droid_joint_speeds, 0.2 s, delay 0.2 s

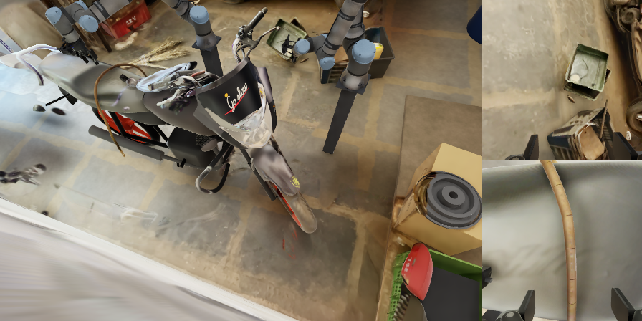R joints -111 -124 -61 -86 90 -30, 634 -904 1030, -1 0 -100, 16 -99 0, 74. L joints 215 -103 -152 -20 44 28, -110 108 816, -63 -36 -69, -73 -1 68, 71. Camera 1258 592 2006, -37 -32 -88, -47 88 -12

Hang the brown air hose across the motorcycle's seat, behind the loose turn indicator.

[0.00, 0.00, 0.00, 0.01, 0.00, 0.00, 0.15, 0.00, 0.00, 0.00, 0.00, 0.00, 0.00, 0.20]
